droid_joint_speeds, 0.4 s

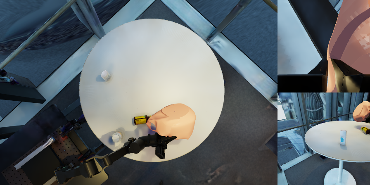R joints -21 143 96 75 9 137, 599 -262 224, 76 -46 47, 65 52 -55, 3. Camera 554 -73 1185, 7 9 -99, 72 -70 -1

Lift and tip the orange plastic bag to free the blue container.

[-0.06, 0.16, 0.10, 0.06, -0.02, 0.40, 1.00]
